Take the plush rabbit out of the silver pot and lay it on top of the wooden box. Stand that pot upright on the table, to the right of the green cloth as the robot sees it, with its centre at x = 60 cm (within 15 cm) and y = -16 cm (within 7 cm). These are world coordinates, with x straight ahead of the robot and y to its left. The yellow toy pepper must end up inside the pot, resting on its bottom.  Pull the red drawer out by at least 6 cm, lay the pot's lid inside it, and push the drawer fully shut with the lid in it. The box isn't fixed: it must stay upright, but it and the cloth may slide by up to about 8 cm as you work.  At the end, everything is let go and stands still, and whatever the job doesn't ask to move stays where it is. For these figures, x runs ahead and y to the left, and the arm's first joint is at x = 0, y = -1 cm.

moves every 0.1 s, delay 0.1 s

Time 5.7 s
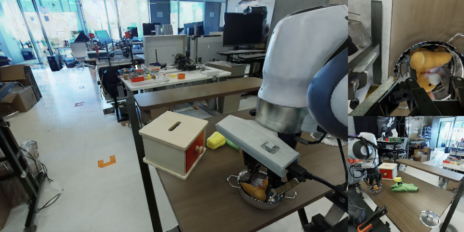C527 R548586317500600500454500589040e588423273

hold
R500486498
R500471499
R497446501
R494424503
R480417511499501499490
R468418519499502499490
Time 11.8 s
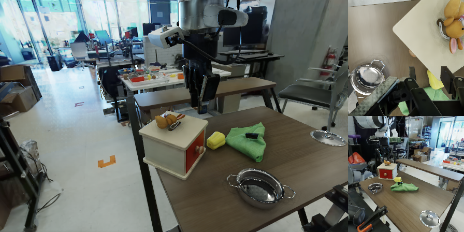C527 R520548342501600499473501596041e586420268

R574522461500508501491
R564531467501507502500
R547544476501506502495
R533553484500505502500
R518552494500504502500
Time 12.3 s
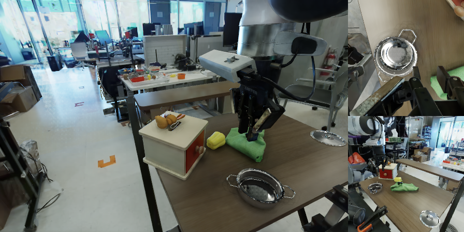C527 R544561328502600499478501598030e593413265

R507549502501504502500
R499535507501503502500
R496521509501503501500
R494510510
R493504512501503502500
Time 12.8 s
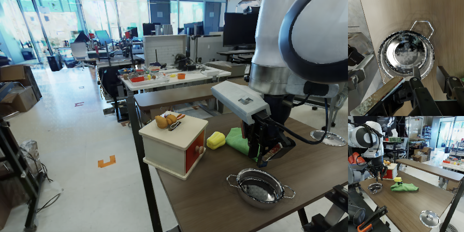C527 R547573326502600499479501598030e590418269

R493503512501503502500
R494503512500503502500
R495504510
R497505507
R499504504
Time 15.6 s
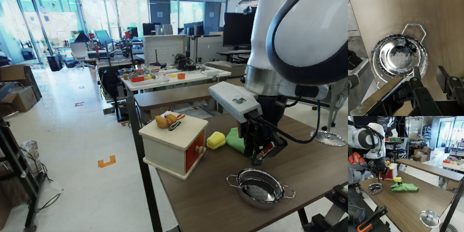C527 R546576328501600498482502598030e588421271

R496536506
R494536508
R493529509
R492521509
R492514509
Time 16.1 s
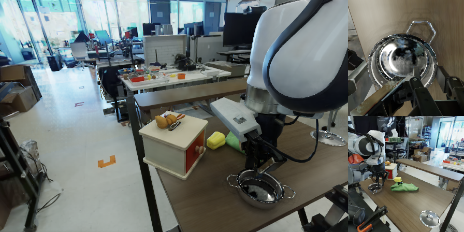C527 R547584327501600497482503598030e585425274

R492510509
R493508508
R494509507
R495509506502499501470
R497507504502499500470
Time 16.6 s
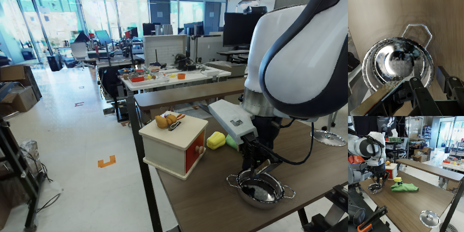C527 R546585329500600499481501598028e585427275

R498505502501500500472
R499501501500500500483
R499499500500500500491
R500500499500500499491
R501500499500500499491
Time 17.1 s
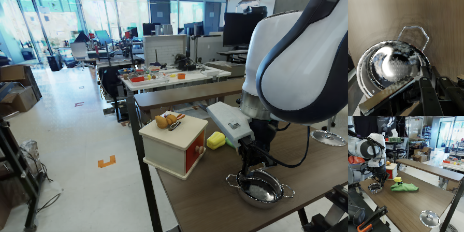C527 R545586329500600500481500598009e584429275

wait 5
R502500499
R502500499
R502500499
R502501499
R502501499
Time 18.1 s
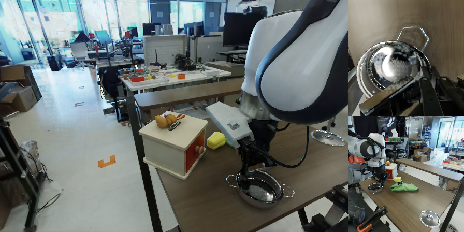C527 R545586329500600500481500598009e583429275

R502500499
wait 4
R500486500
R500471500
R508447503500499501491
R514425506500498501491
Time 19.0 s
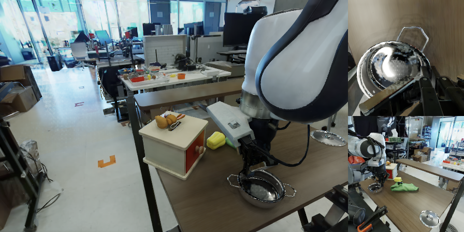C527 R546584330501600499481501598009e586426273

R536424512500494501491
R556431517500490501491
R573457520500487501491
R582479523500486501491
R581496528500485501491
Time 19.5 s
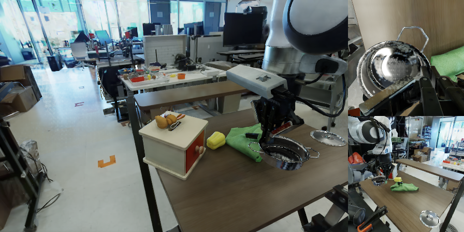C527 R564566339502600499473501596009e597415271

R575504534500484502491
R563507546501483502491
R553510557502482503491
R539513570502482503491
R529516579502483502491
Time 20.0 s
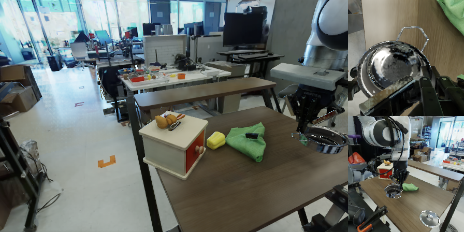C527 R592569354502600499457502590009e607418280

R518517586501483502491
R510518591500484502491
R506518594500484502491
R505519596500484502491
R504528580501487502491
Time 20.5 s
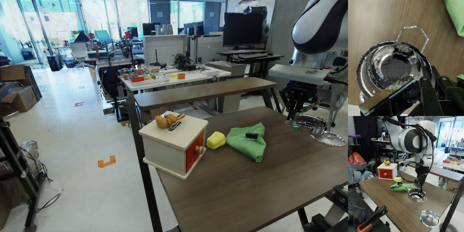C527 R600574383502600498441502581009e612433293

R502536565501490502491
R500536543501493501491
R497532528501495501491
R496518519501496502491
R496505516501497502491
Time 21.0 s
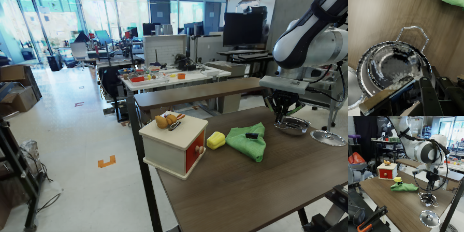C527 R601587396502600498436503577009e613450301

R497499513501498502491
R498499510501498502491
R499499509501498502491
R499499508501498502491
R500499507501498502519
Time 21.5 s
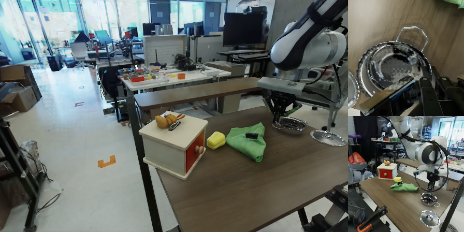C527 R601587397502600499436502576009e613453302

R500499506501498502519
R500499505501499501519
R500498504501499501510
R499498503
R498498501
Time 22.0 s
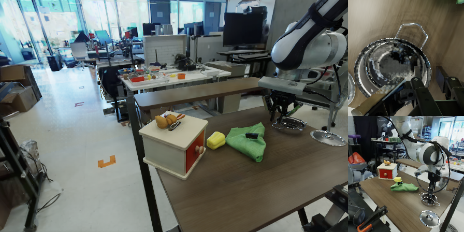C527 R601587399500600499434501575028e614453303

hold
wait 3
R501485500
R501472500
R489453494499501500500
R477439485
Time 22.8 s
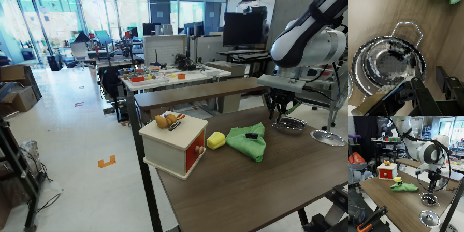C527 R600583401499600501434499575028e613451302

R457447469496501502510
R440461456494502503510
R430477448493502503514
R428486446493503504506
R429490447493504504511
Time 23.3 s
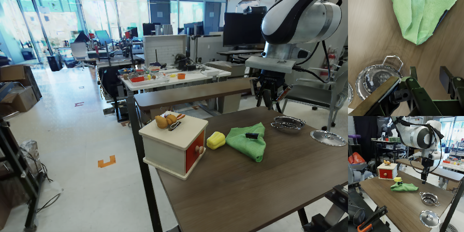C527 R578570392496600498432499574044e608441296

R431489449494504504507
R432487451494504505512
R432486452494505505506
R433488453493505505511
R435490453493504504506
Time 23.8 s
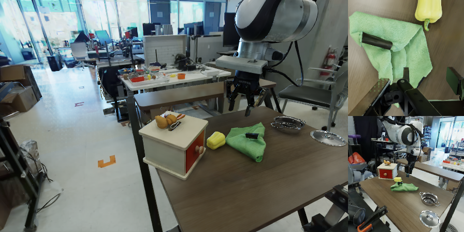C527 R549568377490599493433498574057e599438292

R452503462494504503507
R469514471495504501500
R487514482496504500500
R497512490497504500500
R500506496498504501500
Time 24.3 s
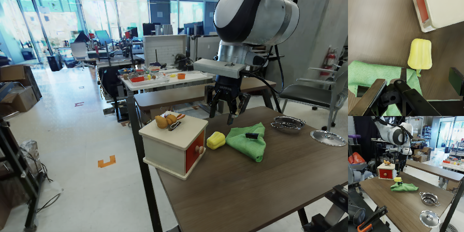C527 R536570368489599489433500574063e594439289

R499502498499504501500
R499500499499504501500
R498500499499504501500
R499500499499503501500
hold
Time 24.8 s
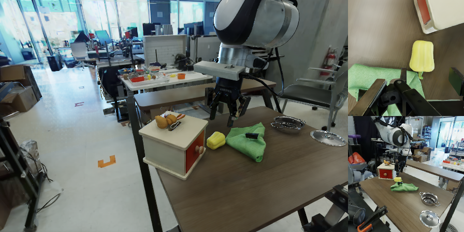C527 R535571367487598488435501576063e594439290

hold
hold
hold
hold
R498510497500502499500
R497519495500505499500
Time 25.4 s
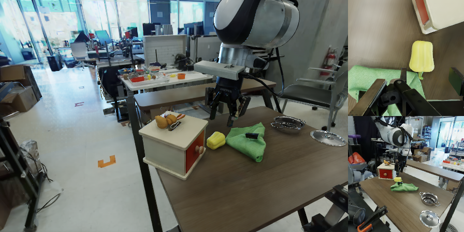C527 R535571367487598488436501577063e593440290

R496528494501505500500
R496533495501503500500
R497532496
R497528498
R496524500
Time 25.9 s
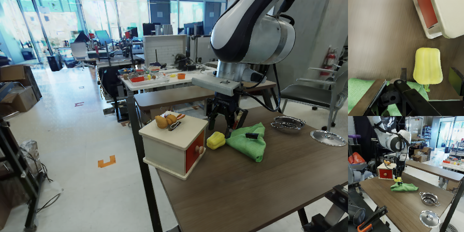C527 R534581364487598488439501579063e591444291

R495521502
R495514504
R496508505
R496503505
R497501505
